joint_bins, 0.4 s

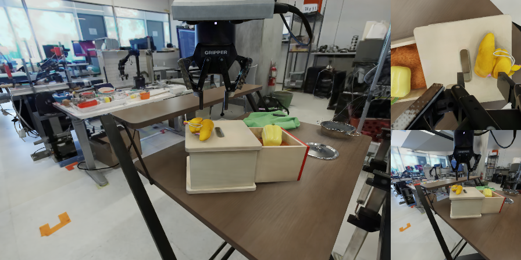R joints 36 36 -14 -98 9 134 66, 626 267 178, 2 1 -100, 75 66 2, 47. Camera 365 560 283, 68 -62 -39, -68 -73 -3

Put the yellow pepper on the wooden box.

123 108 126 89 131 155 121 136
